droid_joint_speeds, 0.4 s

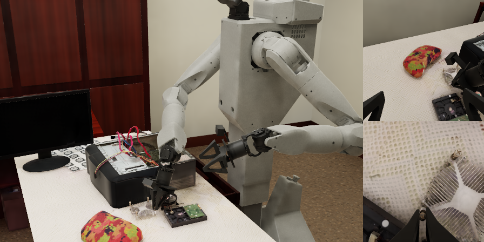R joints -51 1 86 65 -91 -38 -44, 565 283 38, 39 27 -88, 57 -82 0, 7. L joints -38 34 34 -125 38 29 21, 437 446 281, 90 -25 -36, -27 -96 0, 89. Torso joints -231. Base. Head 0 48. Camera 933 1581 881, -32 -88 -34, -94 34 0

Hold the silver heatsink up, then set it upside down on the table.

[-0.03, 0.00, 0.02, 0.00, -0.03, 0.00, 0.00, 1.00, 0.00, 0.00, 0.00, 0.02, 0.01, -0.02, 0.07, 0.01, 0.000, 0.000, 0.000, 0.000, 0.00, 0.00]
